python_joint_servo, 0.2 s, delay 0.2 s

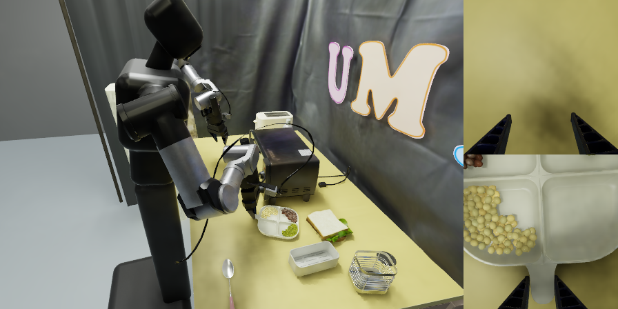R joints -27 -30 45 -111 -20 98 -4, 302 -152 24, 24 -14 -96, -50 -87 0, 25. L joints -53 91 -77 -133 47 64 -18, 288 345 117, 28 20 -94, 57 -82 0, 59. Camera 14 -826 728, 24 83 -50, 96 -28 -1
right.servo_j([-0.475, -0.521, 0.778, -1.944, -0.342, 1.714, -0.070])
right.gripper.move(0.025)
left.servo_j([-0.923, 1.586, -1.350, -2.316, 0.823, 1.119, -0.323])
left.gripper.move(0.059)

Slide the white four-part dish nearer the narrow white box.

right.servo_j([-0.530, -0.503, 0.781, -1.882, -0.364, 1.711, -0.022])
right.gripper.move(0.000)
left.gripper.move(0.060)
